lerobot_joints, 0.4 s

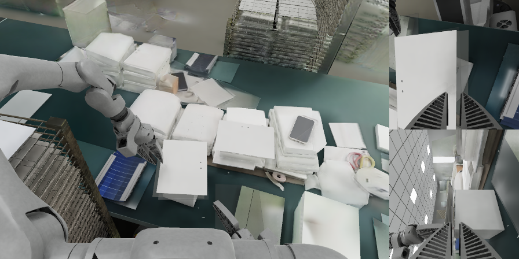R joints -142 -12 7 -117 87 -27 34, 319 -109 128, 86 52 -1, 0 -1 -100, 13. L joints -41 36 151 -91 13 -48 -11, 471 103 182, -2 -41 -91, 3 91 -41, 21. Camera -109 -4 982, 67 -3 -74, -1 -100 3
{"right_j1.pos": -142.0, "right_j2.pos": -12.4, "right_j3.pos": 6.9, "right_j4.pos": -117.2, "right_j5.pos": 87.3, "right_j6.pos": -27.1, "right_j7.pos": 33.6, "right_grip.pos": 10, "left_j1.pos": -40.9, "left_j2.pos": 35.9, "left_j3.pos": 150.6, "left_j4.pos": -91.4, "left_j5.pos": 12.8, "left_j6.pos": -47.7, "left_j7.pos": -11.1, "left_grip.pos": 17}

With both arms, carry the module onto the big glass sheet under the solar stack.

{"right_j1.pos": -142.0, "right_j2.pos": -12.4, "right_j3.pos": 6.9, "right_j4.pos": -117.2, "right_j5.pos": 87.3, "right_j6.pos": -27.1, "right_j7.pos": 33.6, "right_grip.pos": 10, "left_j1.pos": -46.3, "left_j2.pos": 36.4, "left_j3.pos": 151.3, "left_j4.pos": -91.0, "left_j5.pos": 12.0, "left_j6.pos": -52.5, "left_j7.pos": -12.4, "left_grip.pos": 18}
